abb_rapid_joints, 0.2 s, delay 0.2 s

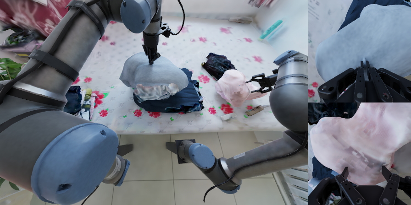R joints -137 -127 -60 -96 113 -1, 446 -827 194, 13 42 -90, -73 -57 -38, 88. L joints -111 -109 -61 -99 90 31, 537 -41 370, 0 -1 -100, -80 -60 0, 9. Camera 91 -26 761, 40 -5 -92, -5 -100 3
T_ROB_R: MoveAbsJ [-136.8,-127.5,-59.8,-96.4,112.8,-1.5], vmax, fine, tool0;
T_ROB_R: g_MoveTo 87.6;
T_ROB_L: MoveAbsJ [-110.7,-109.1,-61.3,-99.2,89.9,31.3], vmax, fine, tool0;
T_ROB_L: g_MoveTo 9.3;

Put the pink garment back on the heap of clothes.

T_ROB_R: MoveAbsJ [-136.6,-127.1,-60.8,-95.6,112.8,-1.3], vmax, fine, tool0;
T_ROB_R: g_MoveTo 87.5;
T_ROB_L: g_MoveTo 0.3;
